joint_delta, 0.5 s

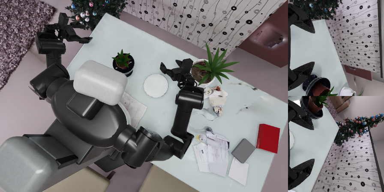R joints -17 -28 9 -120 -28 64 35, 504 -80 231, 48 73 -49, 75 -63 -20, 92. L joints 12 16 45 -133 -18 55 -80, 379 444 233, 75 -30 -59, -38 -92 -2, 92. Camera 52 -214 1199, 18 13 -97, 58 -82 0

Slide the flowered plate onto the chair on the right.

R370494777609404472304500
